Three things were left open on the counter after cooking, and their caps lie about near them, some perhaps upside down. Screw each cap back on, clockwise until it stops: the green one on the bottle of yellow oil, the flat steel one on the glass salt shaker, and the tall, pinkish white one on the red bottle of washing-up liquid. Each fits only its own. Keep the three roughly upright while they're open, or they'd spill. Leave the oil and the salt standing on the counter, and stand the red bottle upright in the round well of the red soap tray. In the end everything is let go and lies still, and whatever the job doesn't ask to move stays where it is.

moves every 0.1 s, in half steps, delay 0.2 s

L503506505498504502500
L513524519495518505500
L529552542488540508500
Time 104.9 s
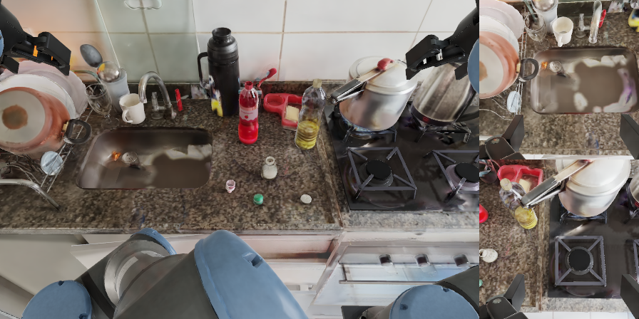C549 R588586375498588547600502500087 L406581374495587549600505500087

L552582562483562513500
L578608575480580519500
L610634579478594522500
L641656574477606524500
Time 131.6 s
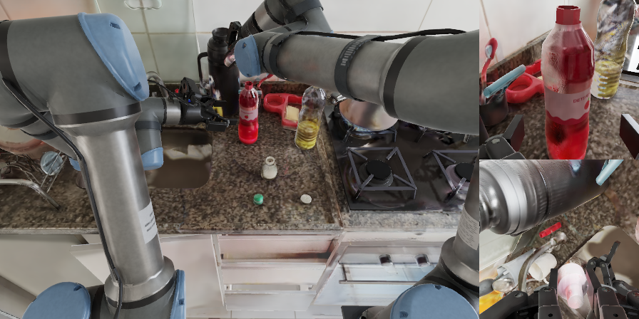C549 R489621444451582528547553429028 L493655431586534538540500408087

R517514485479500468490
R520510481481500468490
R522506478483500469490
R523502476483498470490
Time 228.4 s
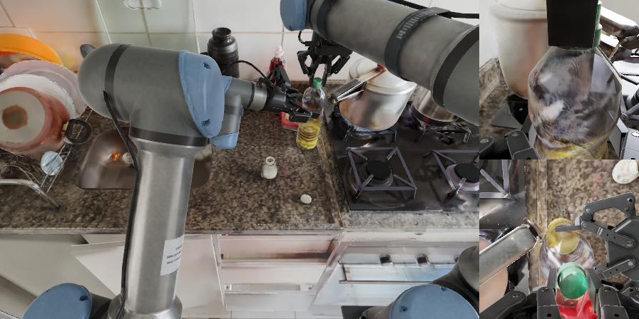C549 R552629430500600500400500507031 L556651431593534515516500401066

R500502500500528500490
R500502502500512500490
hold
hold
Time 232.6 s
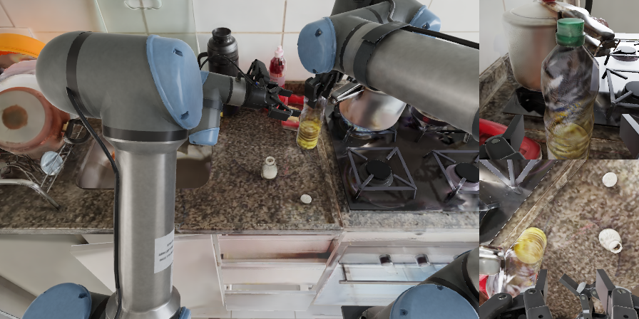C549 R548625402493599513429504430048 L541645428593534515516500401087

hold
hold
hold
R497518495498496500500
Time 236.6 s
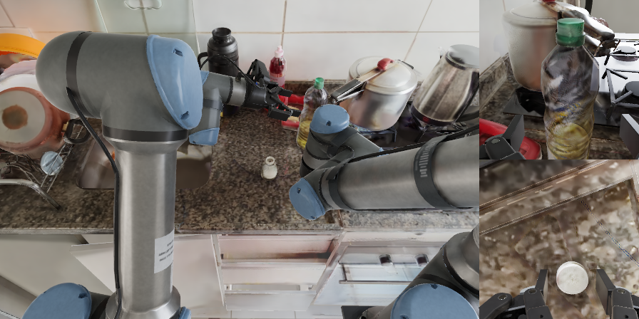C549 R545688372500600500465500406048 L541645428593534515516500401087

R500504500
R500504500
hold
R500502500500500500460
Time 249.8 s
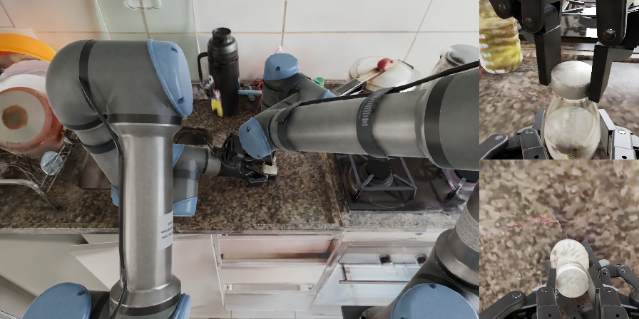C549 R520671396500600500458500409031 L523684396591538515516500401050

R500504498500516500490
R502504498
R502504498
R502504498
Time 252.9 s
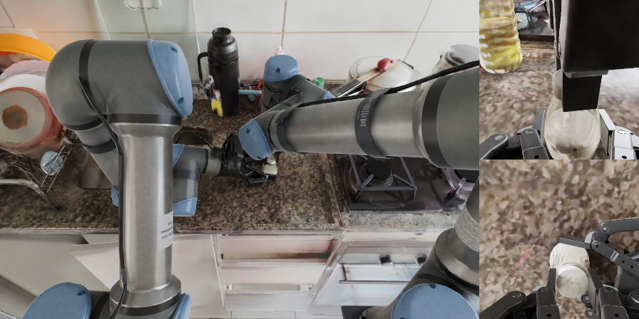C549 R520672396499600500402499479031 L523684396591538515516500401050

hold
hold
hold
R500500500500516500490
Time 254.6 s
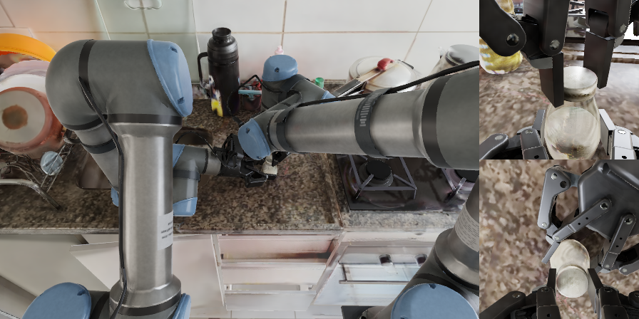C549 R520672396500600500436500577031 L523684396591538515516500401050

R498494500500494500490
R498492500500488500490
R498492500500490500490
R498494502
R498494502 L500504500
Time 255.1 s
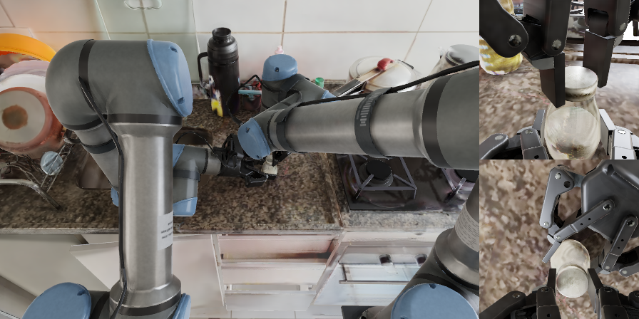C549 R520672395500600499432501574031 L523684396592537515516500401050

R498494502 L500504500
R498496502 L500504500
R498496502 L500504500
R498496502 L500504500
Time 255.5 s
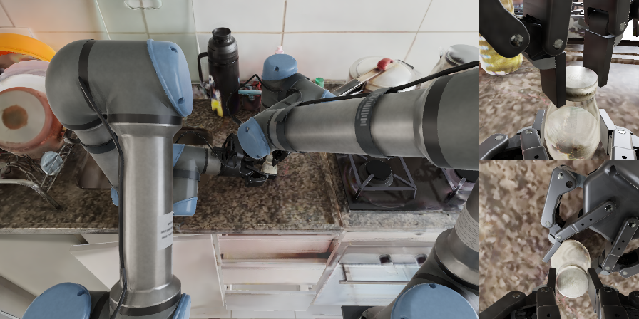C549 R520672395500600499433501574031 L523684396592537515516500401050

R498496502 L500504500
R498496502 L500504500
R498496502 L500504500
R498496502 L500504500
R498496502 L500504500
R498496502 L500504500
R498498502502508500490 L500504500
R498500502502516500490 L500504500
R498502502502522500490 L500504500
R498502502500522500490
R498502502500544500490
R500500500500566500490
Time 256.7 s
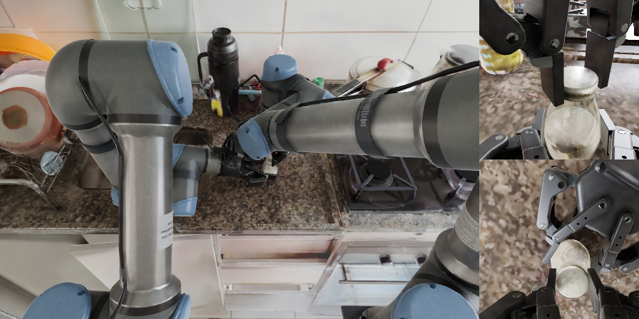C549 R520672396500600500441500581031 L523684396591538515516500401050

R500500500500552500490
R500500500500522500490
hold
hold
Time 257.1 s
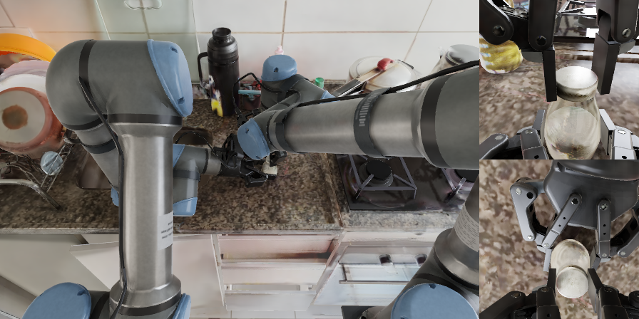C549 R520672396500600500466500594031 L523684396591538515516500401050

R500500500500516500490
R500500500500532500490
R500500502500550500490
R500500502502554500490
R500500502502536500490
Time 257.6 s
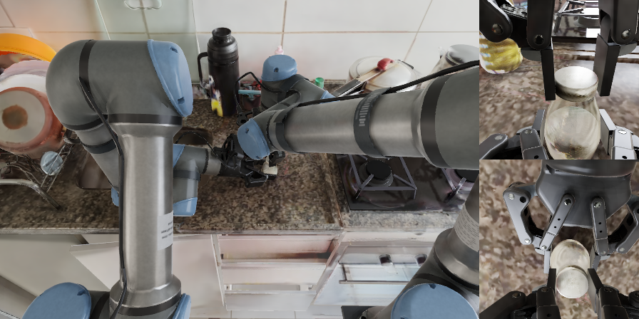C549 R520672395500600500482500598031 L523684396591538515516500401050

R500500500502516500490
hold
hold
hold
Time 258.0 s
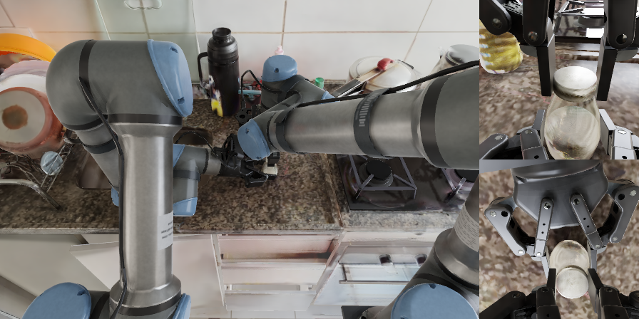C549 R520672396500600500498500600031 L523684396591538515516500401050

hold
R500498500500516500490
R500500500500532500490
R500500500500544500490
R500500500500544500490
R500500500500528500490
R500500500498512500490
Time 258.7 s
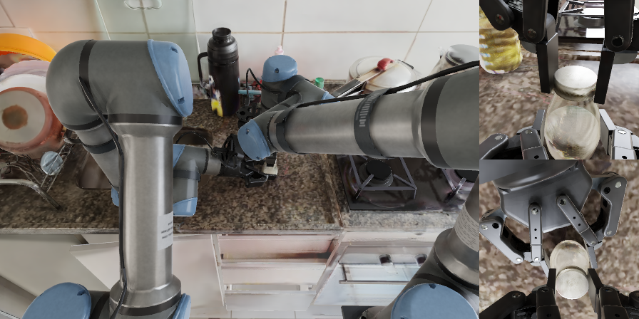C549 R520672396500600500520500598031 L523684396591538515516500401050

hold
hold
hold
hold
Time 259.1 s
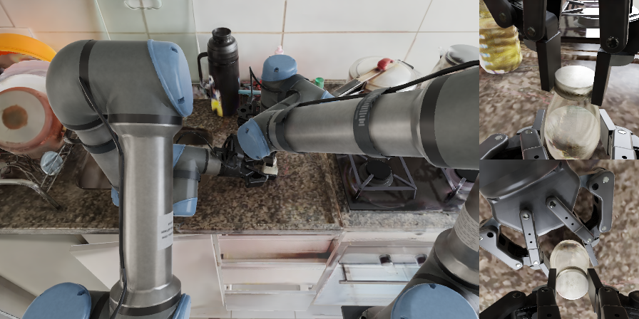C549 R520672396500600500525500597031 L523684396591538515516500401050

R500500502500500500517 L500500500500498500537
R500500502500500500517 L498500500500498500537
R500500500500500500517 L498500500500500500537
R500500502500500500513 L498500500500500500531
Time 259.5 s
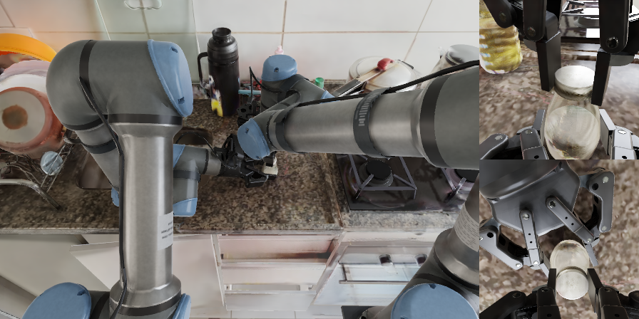C549 R520672396500600500525500597034 L523684396591538516517500401056

R498488502 L488498500500500500519
R500476502 L478498498500500500508
R500478500 L478500496
R500478500 L480498496
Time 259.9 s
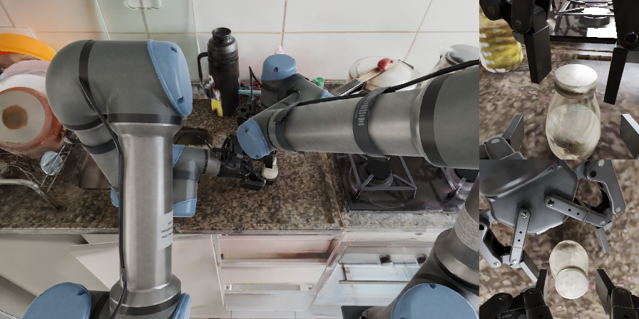C549 R520671396501600499525500597047 L522684396591538515517500401087

R498480500 L480498496
R498476502 L478498498
R498478502 L482498497
R500480500 L482498497
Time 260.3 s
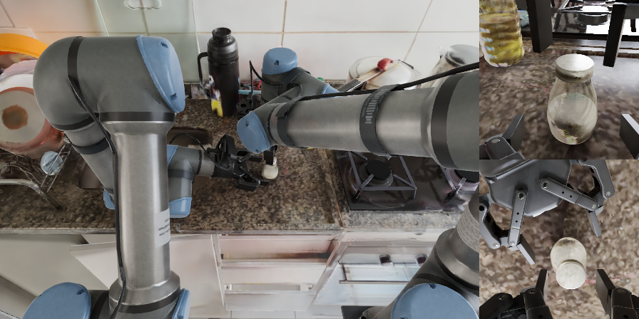C549 R520667396501600499525500597047 L518684395591538515516500401087

R500480500 L482496497
R500482500 L484496497
R498476502 L484488497
R498470500 L482482497
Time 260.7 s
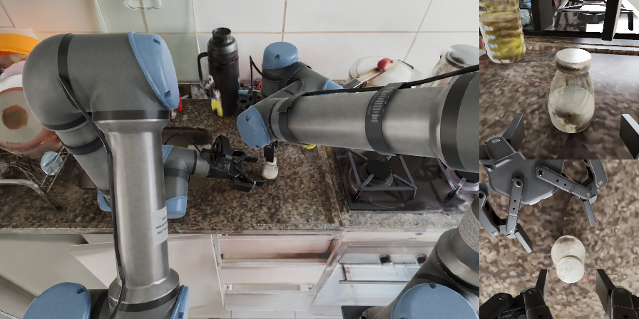C549 R520664396501600499525500597047 L515684395591538515516500401087

R498464502 L486472498
R500466500 L492470499
R500478500 L498478500
R500490500 L498490500
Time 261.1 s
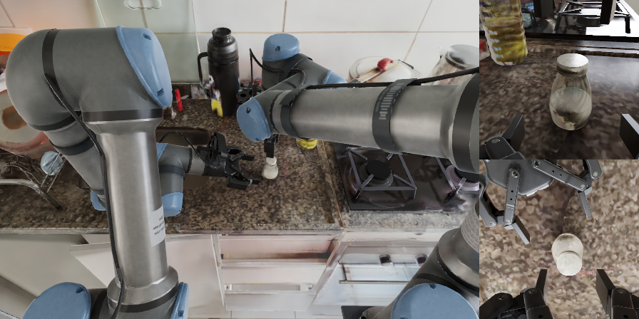C549 R520659396501600499525500597047 L513680394591538515516500401087

hold
hold
hold
hold
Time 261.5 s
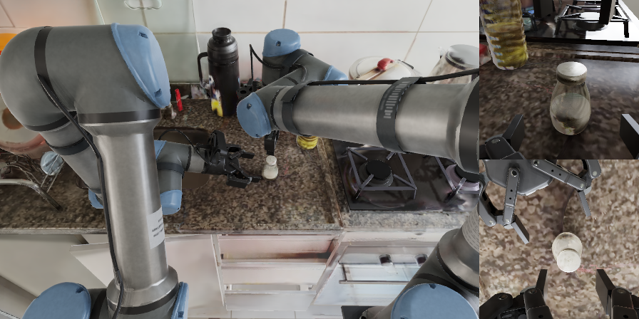C549 R520658396501600499525500597047 L513679394591538515516500401087

hold
hold
hold
hold
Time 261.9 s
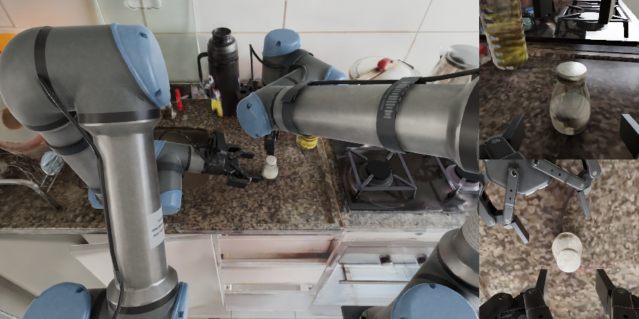C549 R520658396501600500525500597047 L512679394591538515516500401087

hold
hold
hold
hold
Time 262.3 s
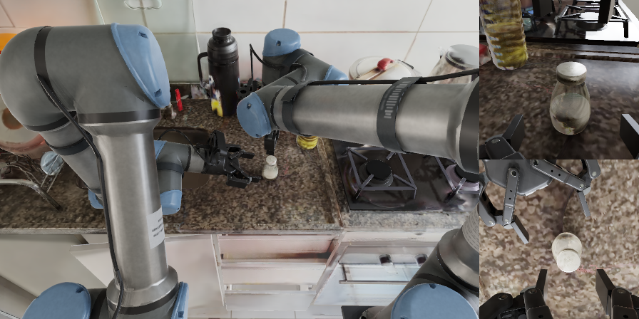C549 R520658396500600500525500597047 L512679394591538515516500401087

done
